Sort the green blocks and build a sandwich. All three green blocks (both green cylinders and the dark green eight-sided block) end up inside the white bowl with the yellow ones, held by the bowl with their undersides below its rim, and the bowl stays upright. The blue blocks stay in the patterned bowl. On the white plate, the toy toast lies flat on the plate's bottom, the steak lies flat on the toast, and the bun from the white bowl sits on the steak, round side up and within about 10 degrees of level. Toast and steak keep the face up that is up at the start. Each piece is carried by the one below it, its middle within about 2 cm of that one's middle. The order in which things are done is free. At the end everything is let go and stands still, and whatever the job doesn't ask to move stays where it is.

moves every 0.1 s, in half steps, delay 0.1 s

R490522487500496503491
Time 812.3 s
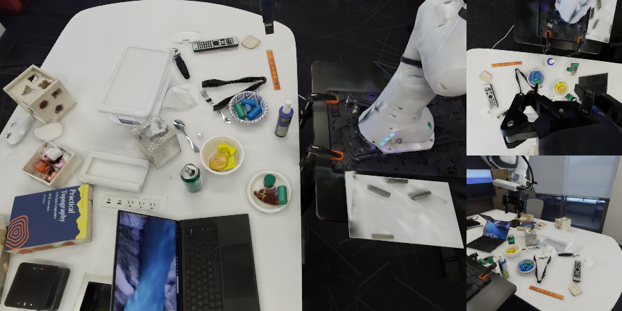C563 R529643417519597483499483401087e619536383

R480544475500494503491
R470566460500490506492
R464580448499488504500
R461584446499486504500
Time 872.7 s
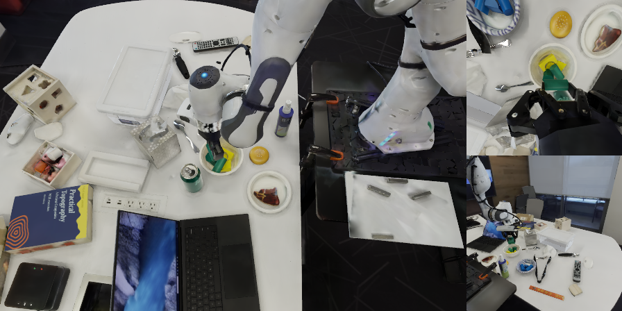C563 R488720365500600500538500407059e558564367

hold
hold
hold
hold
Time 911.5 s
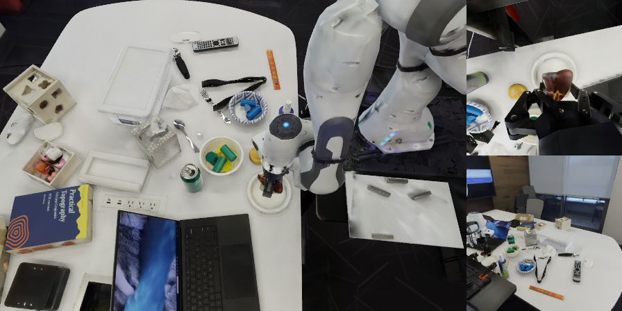C563 R535733340501600501472501404068e563565349

R496564487
R490554487
R491546486
R491536486
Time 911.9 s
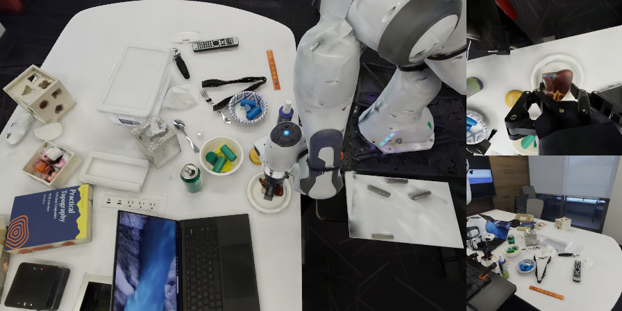C563 R536740341501600501471502404068e558572348

R493532487
R494530486
R494532486
R496532487
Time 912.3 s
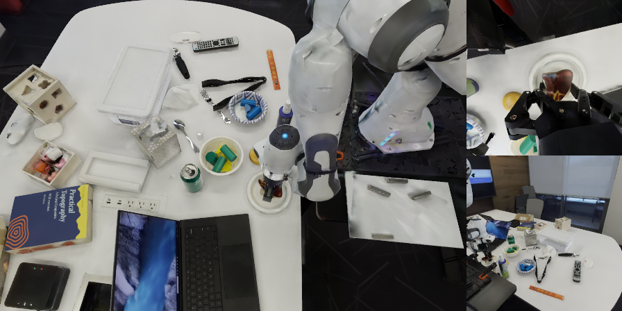C563 R536743341501600501471502404068e556575348

R496528487
R496522487
R496518487
R496514487
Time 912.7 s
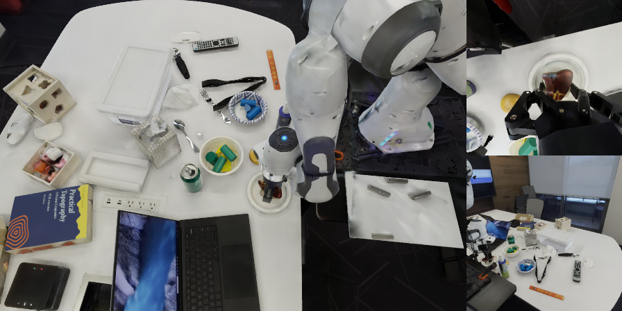C563 R536745341501600502471502404068e554578348

R496512487
R496512487
R497512489497498500514
R498510493499500501513
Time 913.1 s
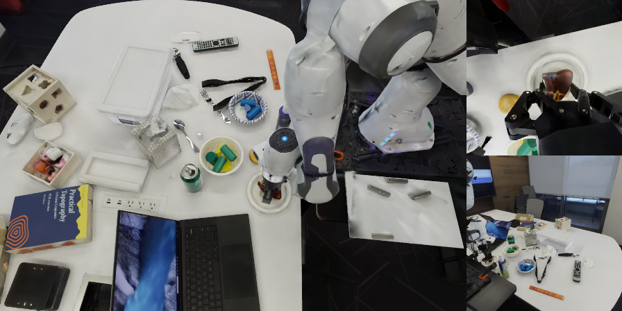C563 R536746340500600501471501404068e554578348

R499506496500500500513
R500502497500500500507
hold
hold
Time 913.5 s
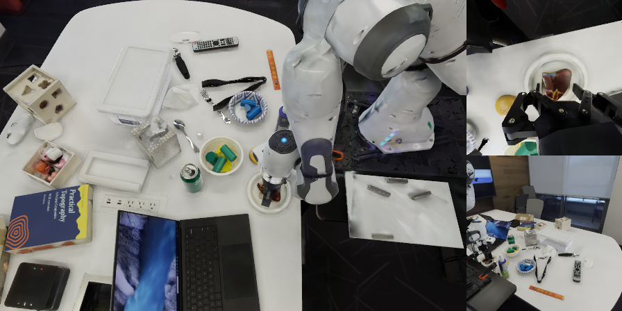C563 R535747339500600500472500404081e553580349

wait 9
R501474501
R501450501
R503422500
R506400503
R507378510501500499507
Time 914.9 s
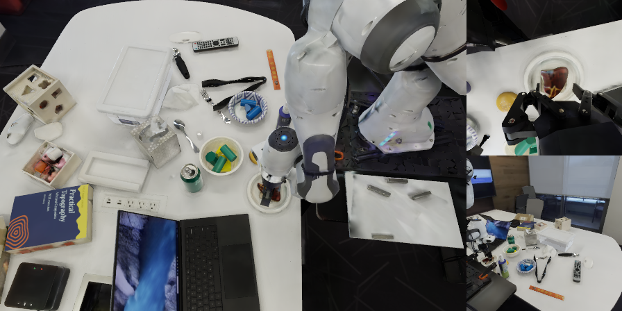C563 R534743338500600499472499404081e556575349

R509364517501500499507
R506380545501500499506
R504402568
R503428581501498499500
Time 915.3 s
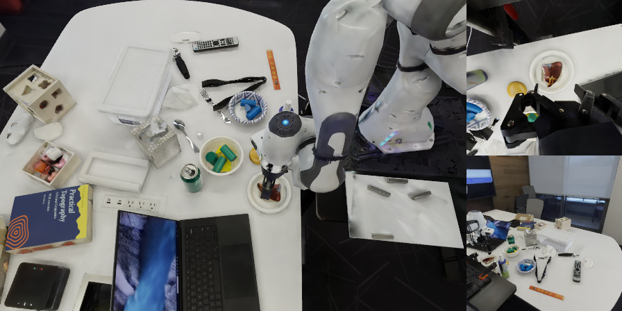C563 R533728340500600499472499404087e566561351

R499466591
R493494596501494499500
R490514599500492497500
R486526598499492499500
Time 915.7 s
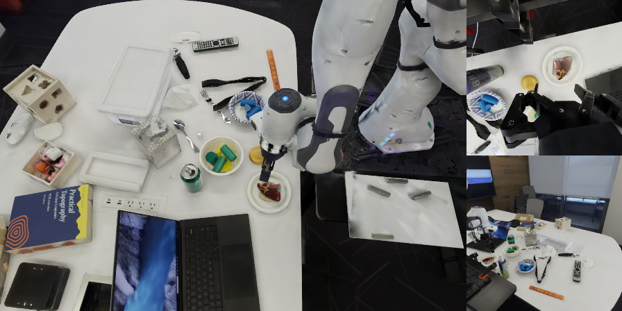C563 R532722352500600500471500404087e569556358

R486532587500492500500
R486534570499492501500
R485534553499492501500
R482530536499494501500
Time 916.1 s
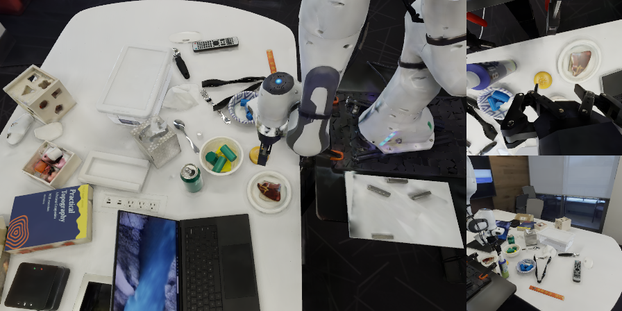C563 R532725366501600500472501404087e565557367

R481526529500494503500
R482522524500494503500
R483520523500494503500
R485520521500494503500
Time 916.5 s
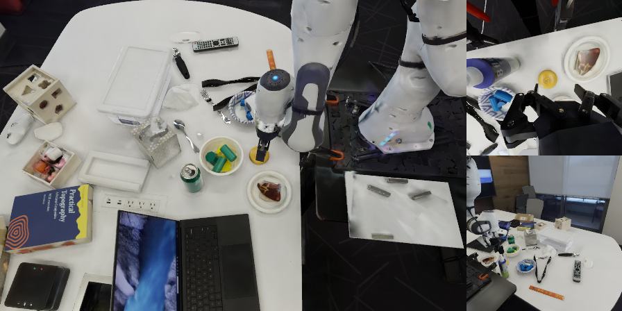C563 R531727370502600500473501404087e562560370

R485518524499494504500
R485518524499494504500
R485518524500494503500
R486514517500494503500
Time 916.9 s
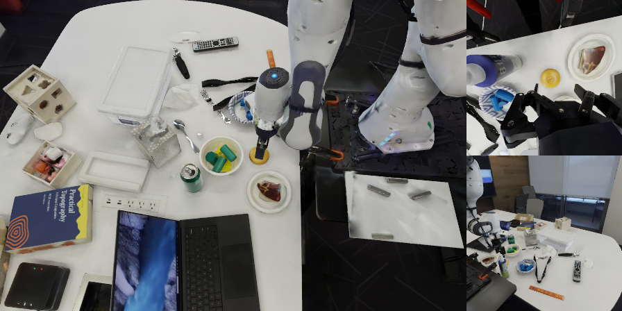C563 R530729373501600500473501404087e561561372

R486512509500494503500
R489510506500494503500
R489510506500494503500
R490508507500494503500
R490508507500494503500
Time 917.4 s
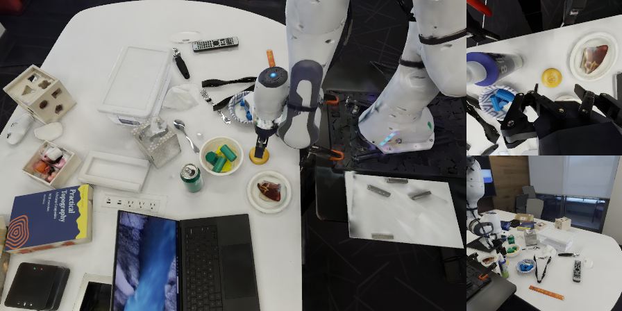C563 R530729374501600500473500404087e560562373

R492508506
R494506503
R497504500
hold
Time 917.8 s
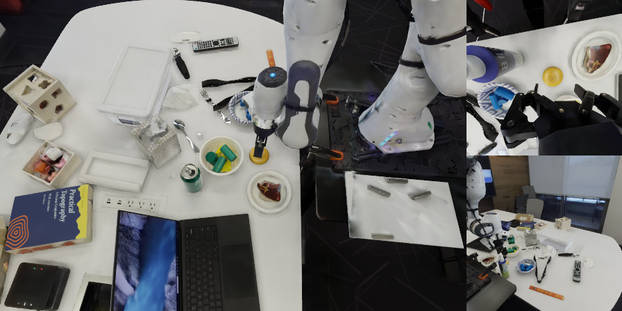C563 R529730375500600500476500403087e559563374

hold
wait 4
R500522500
R500546500
R500566500
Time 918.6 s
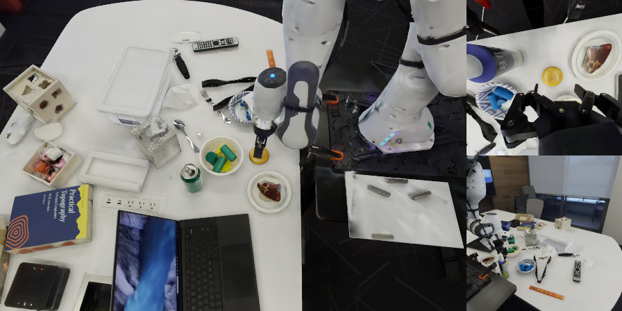C563 R528731374500600500476500403087e558564374

R500574500
R499572499
R497560500
R496548499
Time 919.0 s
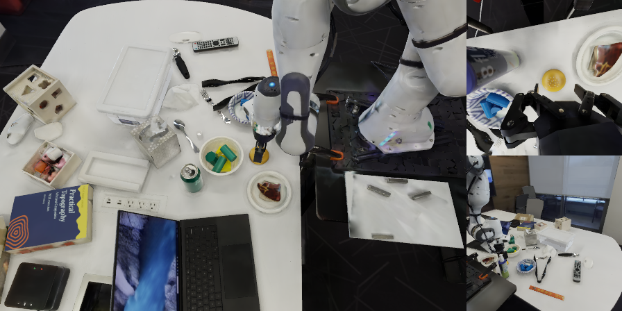C563 R529740374500600500475500403087e552571375

R494538500
R494532500
R497524500
R497522500
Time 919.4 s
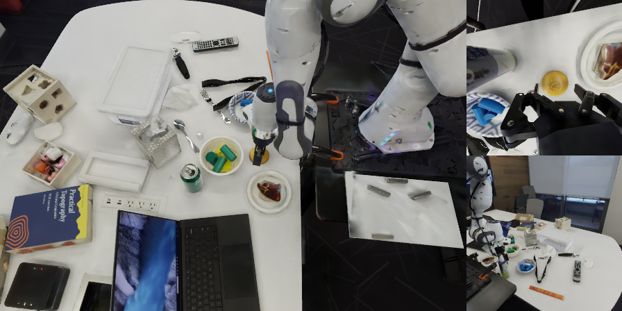C563 R529745374500600500475500403087e549577376

R499520501
R499522501
R500522500
R500518500
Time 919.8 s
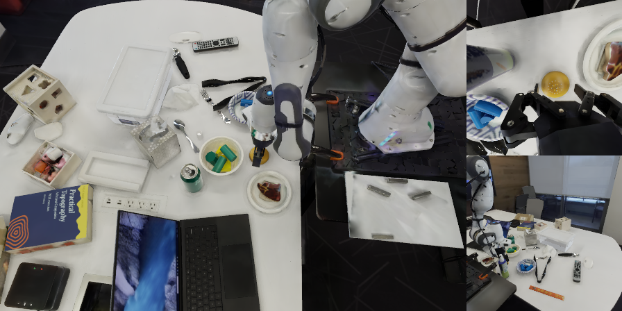C563 R528747374500600500475500403087e548579376

R500514500
R500508500
R499506501
hold
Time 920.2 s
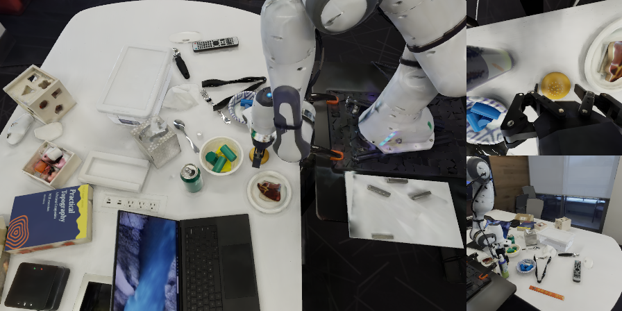C563 R528749374500600500475500403087e547581376

hold
hold
hold
hold
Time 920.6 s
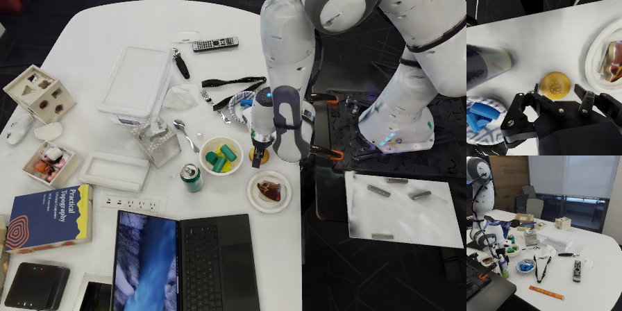C563 R528749374500600500475500403087e547581376

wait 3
R501500501
R501504501
hold
hold
R500502500500500500460
R500500500500500500460
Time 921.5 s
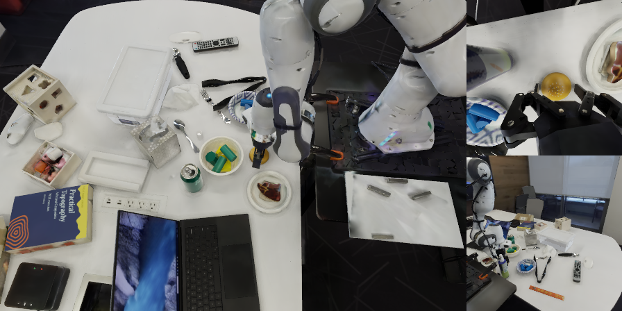C563 R529750374500600500476500403087e546582376

R500500500500500500460
R500500500500500500460
R500500500500500500460
R500500500500500500460
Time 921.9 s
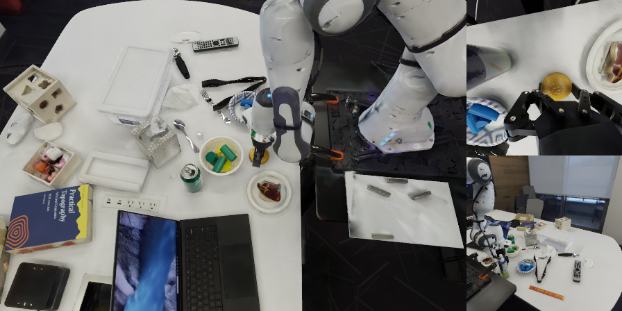C563 R528750374500600500476500403073e546582376

R500500500500500500460
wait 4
R501486501
R503470500
R507444501
R514420503
R520398502
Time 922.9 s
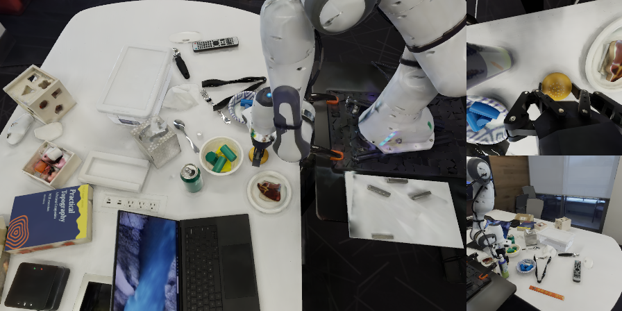C563 R528748374499600500476500403073e547580376

R526386502
R527370484
R525360466
R523382436
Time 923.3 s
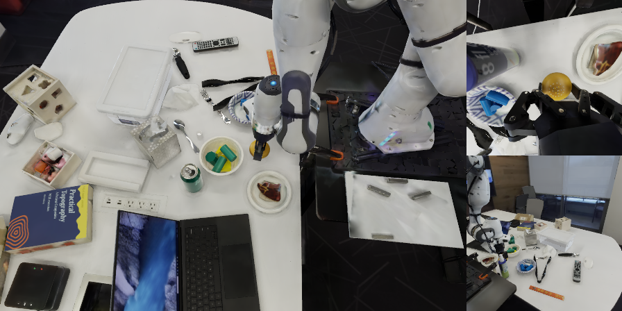C563 R528736374498600500477499403073e554569375

R523410413
R525438399501506496490
R526462422501508496490
R523476425501508496490
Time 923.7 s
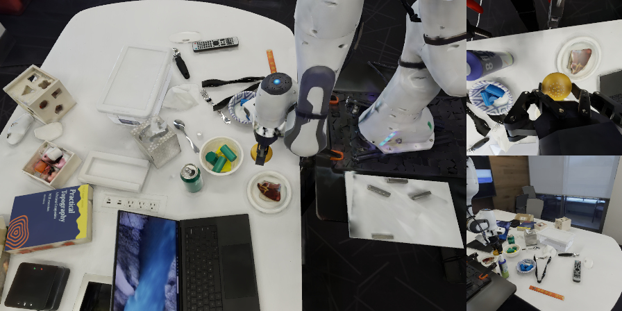C563 R529725362498600499479499402073e564558367

R519482432501508496490
R514484433501508496490
R509484436500508497490
R506484445500508497490
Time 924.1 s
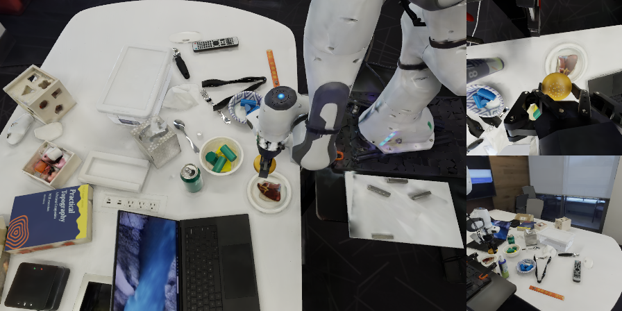C563 R530724352499600500479500402073e567557359

R505486455500508497490
R505486463500508497490
R505486469500508497490
R507488473500508497490
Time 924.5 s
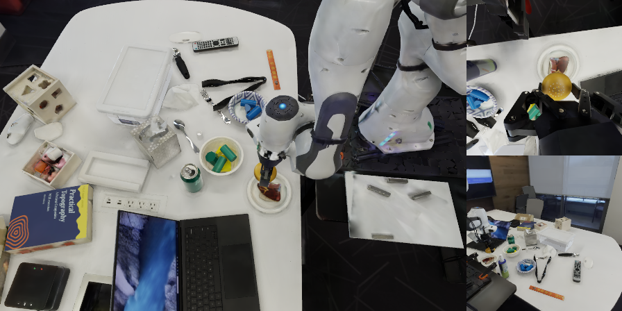C563 R530724346499600499479499402073e568557355

R507488473501508496490
R507488473501508496490
R507488473500508497490
R507488476500508497490
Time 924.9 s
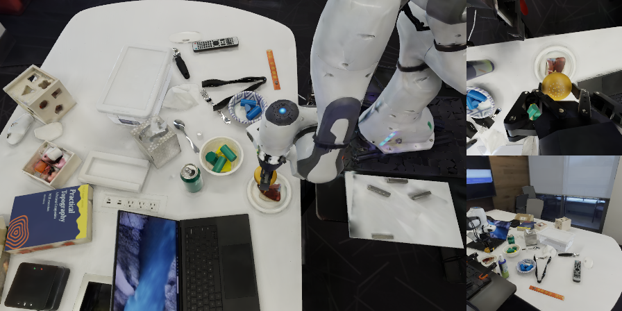C563 R530723343499600500479500402073e569557353

R508490483500508497490
R507490487500508497490
R507490490500508497490
R507490490500508497490
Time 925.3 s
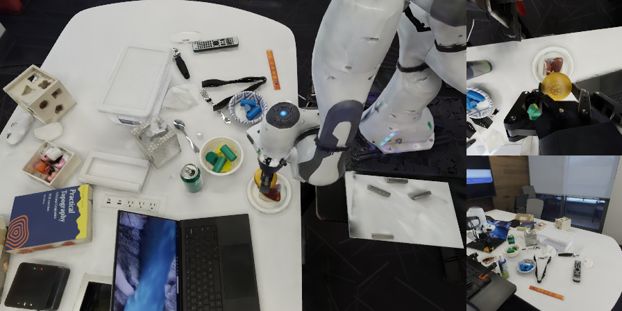C563 R530723341499600500479499402073e570557352

R507490490500508497490
R506490491500506497490
R504490493
R503492497
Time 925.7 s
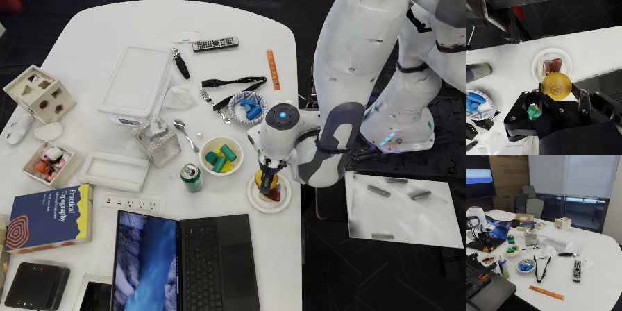C563 R531723340500600500476500403073e571557351

R501494501
R501498504
R503500506
R504502504
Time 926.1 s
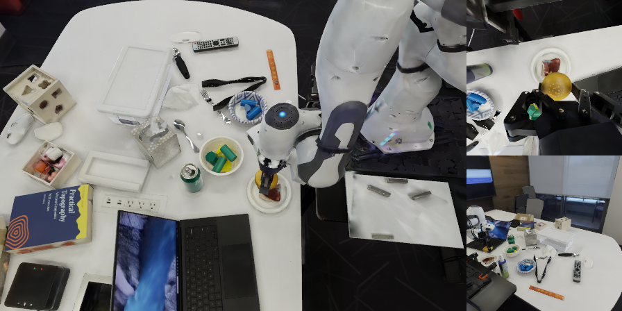C563 R531722340500600500475500403073e572556351

R503502503
R503502503
hold
hold
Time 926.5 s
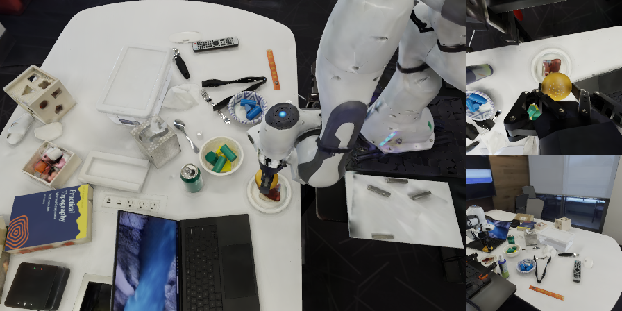C563 R531722340501600500475500403073e571556351

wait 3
R513524496
R527548492
R530570492
R525584494
R517584494
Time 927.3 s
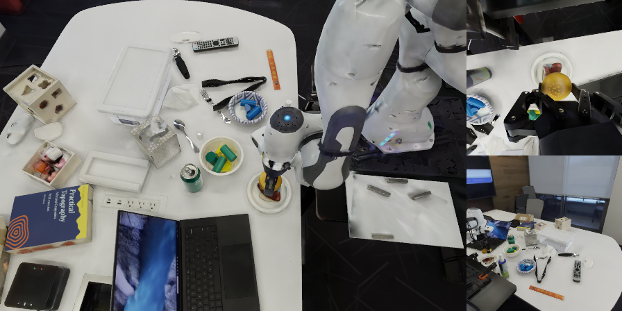C563 R535726340501600500476500403073e569559350

R504576493
R496566490
R490556490
R488546489
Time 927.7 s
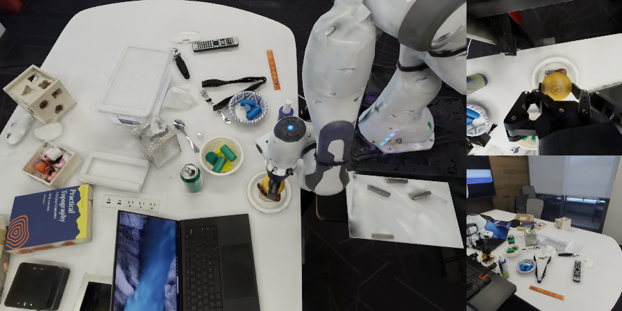C563 R538735340501600501476501403073e562567349

R490536490
R490534490
R490532490
R491534492
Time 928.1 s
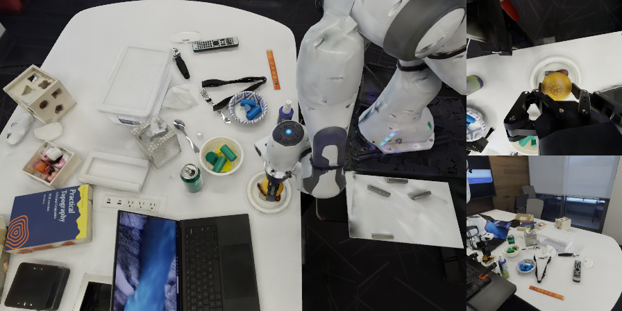C563 R537738340501600501475501403073e559571349

R493536490
R494530492
R494526492
R494520492
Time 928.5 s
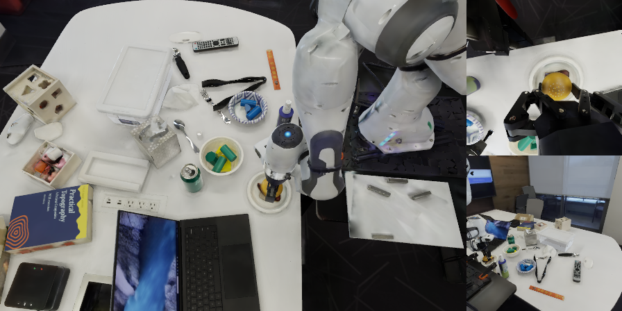C563 R537741340501600501475501403073e557573348

R491516492
R491514492
R493514493
R496514493499498501514
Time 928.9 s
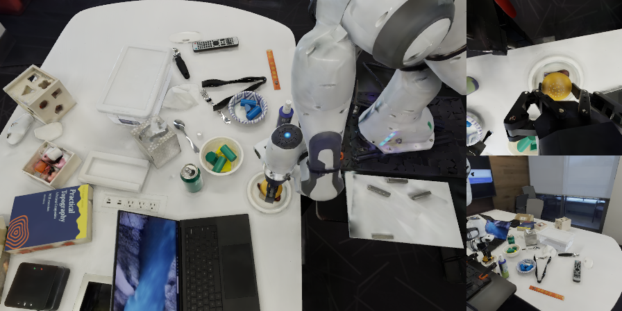C563 R537742340501600500475501403073e556574348

R497512497499498501513
R499508499500498500513
R499502499500500500507
hold
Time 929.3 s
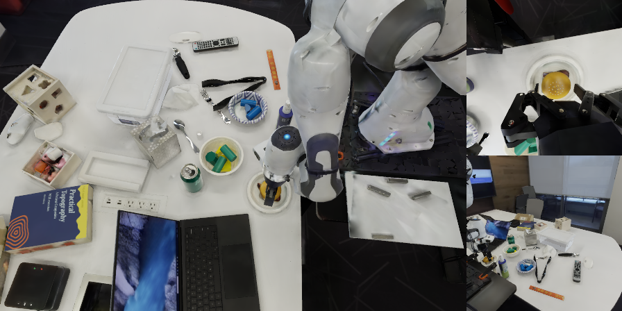C563 R536743339500600500475500403086e555576349

hold
R501496501
R503496500
R503496500
R503496500
R503496500
R503496500
R503496500
R503496500
R503496500
R503496500
R503496500
R503496500
R503496500
hold
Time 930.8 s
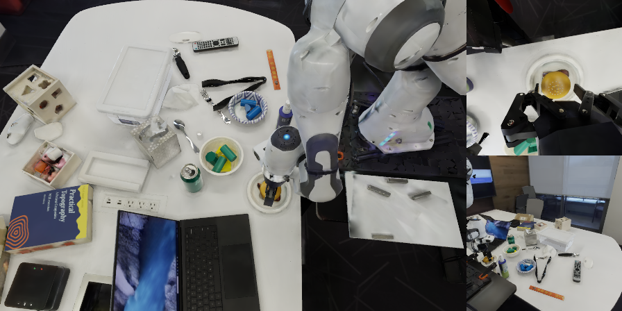C563 R536743339500600500475500403086e555576349

hold
hold
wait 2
R500476503
R499450501
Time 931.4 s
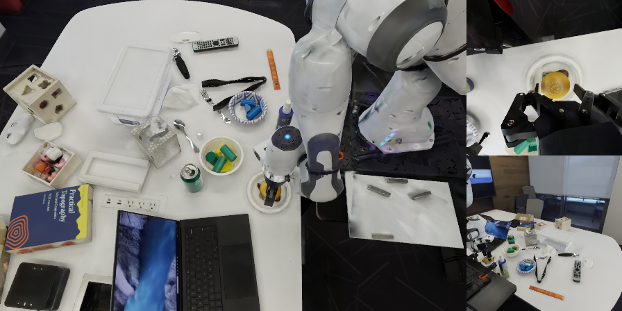C563 R537743339500600500475500403086e556574349

R494418503
R490392504
R483366509
R478348512
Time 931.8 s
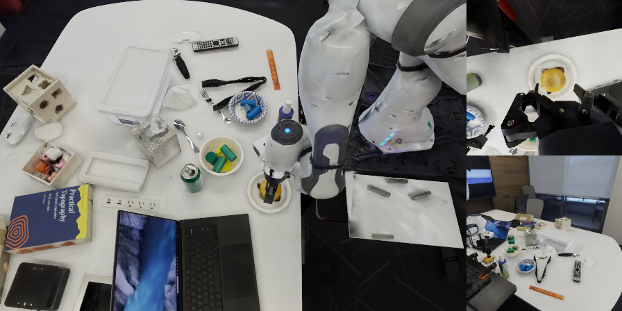C563 R535734339500600500475500403086e563566349

R480358512
R485374507
R496418507
R500456508
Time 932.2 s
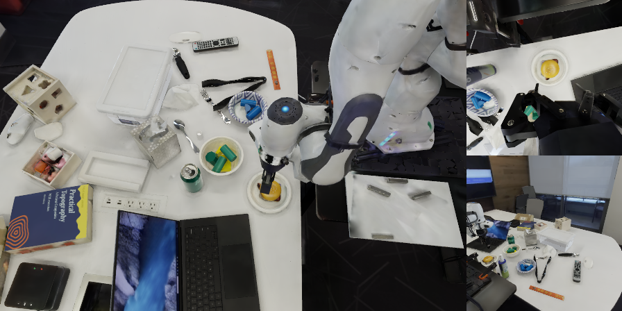C563 R531714339500600499474500403086e579551351

R502486513
R497500514
R493504513
R490504510
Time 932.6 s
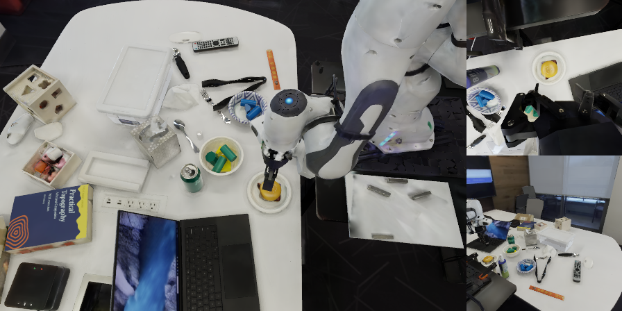C563 R533710339501600499474499403086e584547353

R490504507
R493504504
R496504501
R496504499
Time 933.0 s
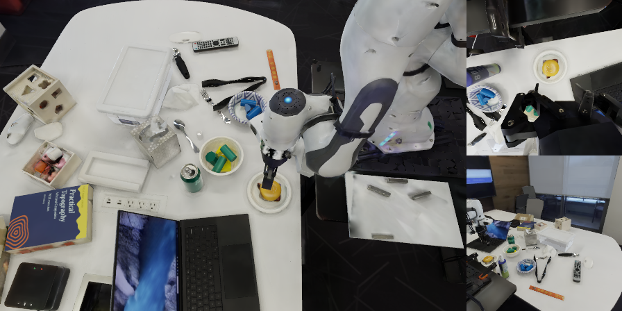C563 R532710340500600500475500403086e584547353

R496504499
R496504499
R496502499
R496502499
R496502499
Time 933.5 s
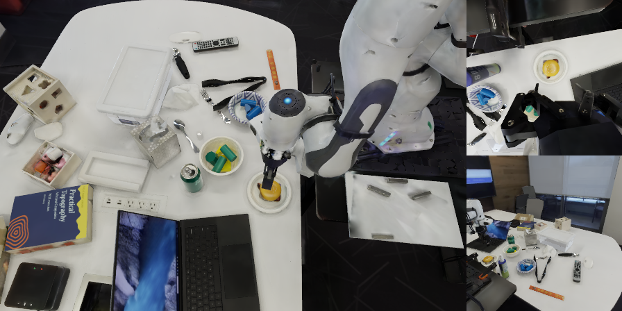C563 R532710340500600500475500403086e584548353

hold
hold
hold
hold
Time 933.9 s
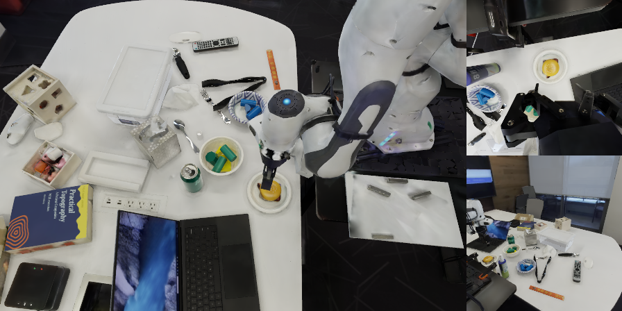C563 R532711340500600500475500403086e583548352

hold
hold
hold
hold
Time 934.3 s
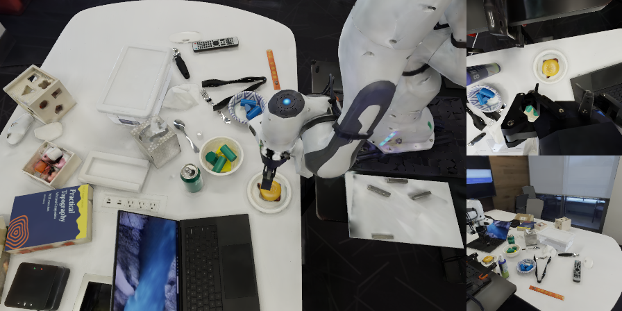C563 R532711340500600500475500403086e583548352

hold
hold
hold
hold
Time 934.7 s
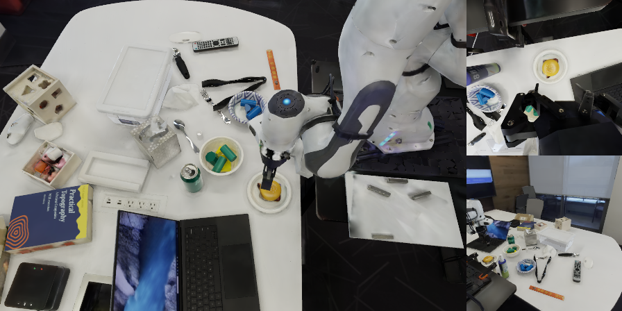C563 R532711340500600500475500403086e583548352

hold
hold
hold
